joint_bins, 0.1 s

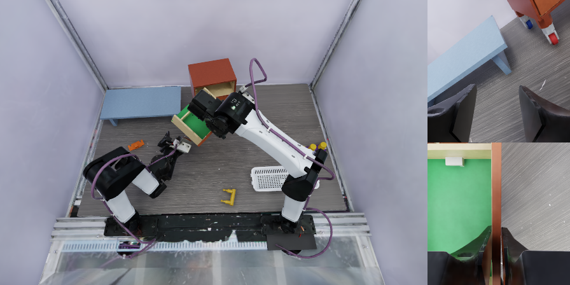R joints 55 102 120 -87 37 94, 274 -35 300, 66 -10 -75, -56 -72 -41, 8. L joints -40 100 15 89 -28 36, 342 149 129, 98 -19 5, -13 -82 -55, 49. Camera -164 -24 929, 51 0 -86, -1 -100 -1

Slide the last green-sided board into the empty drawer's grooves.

129 130 120 132 128 128 0 130 127 127 127 125 120 138
